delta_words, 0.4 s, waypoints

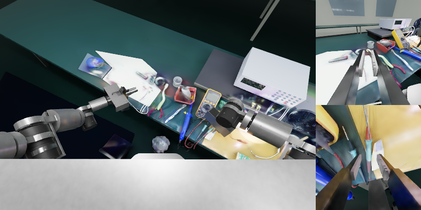R 311 827 282, -1 100 0, 61 0 -79, 28. L -128 712 475, 80 22 55, 57 -1 -82, 12. Base. Camera 869, 0 88 47, 100 0 0

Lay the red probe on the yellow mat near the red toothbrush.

R down 22 near 2 ccw 1 close 6 L right 0 tipaway 0 close 1 B500500500
